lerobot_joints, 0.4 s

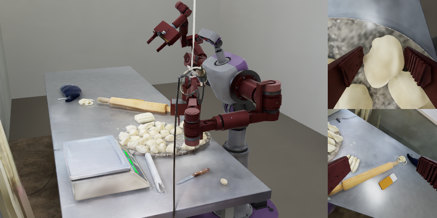R joints 138 19 -38 -117 119 102 15, 261 -469 414, 77 3 -63, 32 -88 35, 92. L joints -19 93 -6 -112 -86 75 -6, 214 -81 46, -12 -35 -93, -94 34 0, 54. Camera 978 1677 827, -32 -88 -34, -94 34 0
{"right_j1.pos": 137.9, "right_j2.pos": 19.3, "right_j3.pos": -37.7, "right_j4.pos": -117.5, "right_j5.pos": 118.9, "right_j6.pos": 101.9, "right_j7.pos": 15.0, "right_grip.pos": 100, "left_j1.pos": -19.1, "left_j2.pos": 93.3, "left_j3.pos": -6.1, "left_j4.pos": -112.4, "left_j5.pos": -86.2, "left_j6.pos": 75.5, "left_j7.pos": -6.0, "left_grip.pos": 58}

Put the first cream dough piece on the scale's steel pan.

{"right_j1.pos": 137.9, "right_j2.pos": 19.3, "right_j3.pos": -37.7, "right_j4.pos": -117.5, "right_j5.pos": 118.9, "right_j6.pos": 101.9, "right_j7.pos": 15.0, "right_grip.pos": 100, "left_j1.pos": -20.4, "left_j2.pos": 94.5, "left_j3.pos": -8.9, "left_j4.pos": -111.4, "left_j5.pos": -88.4, "left_j6.pos": 77.7, "left_j7.pos": -6.2, "left_grip.pos": 56}
